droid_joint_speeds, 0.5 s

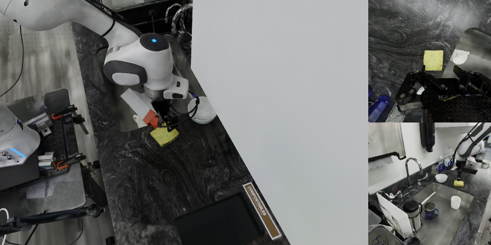R joints -5 15 -13 -124 4 138 -40, 532 -180 70, -2 -1 -100, -31 95 0, 88. Camera 423 -670 800, 20 52 -83, 93 -36 0

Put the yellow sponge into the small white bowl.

[-0.01, 0.06, 0.00, 0.01, 0.02, 0.05, -0.02, 0.00]
